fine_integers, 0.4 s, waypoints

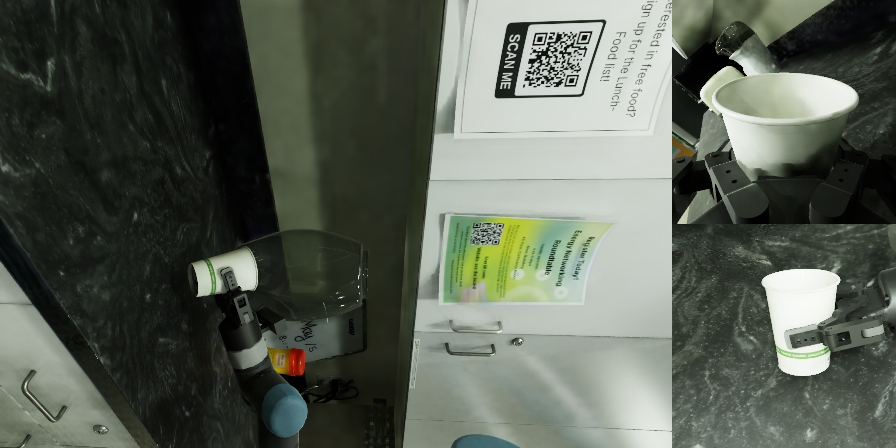R 627 -49 82, 51 83 -21, 58 -51 -63, 72. Camera 185 573 369, 67 -74 -9, 6 -7 100
62725,-4926,8198,-18788,-3036,-9956,7249

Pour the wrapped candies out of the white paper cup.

63191,-5188,8047,-18514,167,-7596,7225
